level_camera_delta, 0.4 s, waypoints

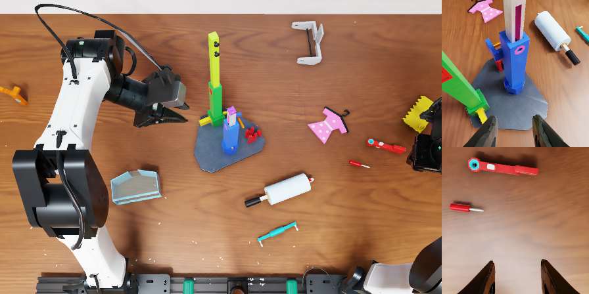R 428 770 239, -1 99 14, 98 3 -18, 31. L -83 709 324, 79 61 -7, -9 0 -100, 25. Camera 909, 0 94 33, 100 0 0

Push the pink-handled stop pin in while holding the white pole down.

R554527498494506501501 L500500500500500500499
